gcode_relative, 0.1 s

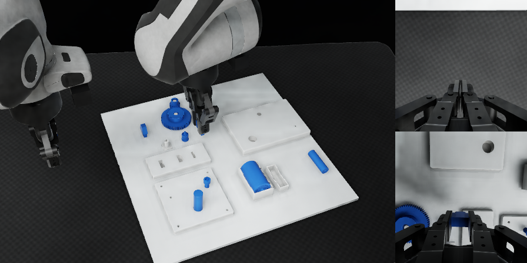R 522 -44 68, -3 -7 -100, -95 -32 5, 20. L 409 208 109, 0 0 -100, -95 -31 0, 1. Camera -119 -2 700, 70 -4 -72, -5 -100 0

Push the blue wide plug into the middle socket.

T1 G91 G1 X-4.9 Y5.5 Z-1.0 A-0.3 B0.0 C-0.2 S0.2
T2 G91 G1 X0.0 Y0.0 Z0.0 A0.0 B0.0 C0.0 S0.0
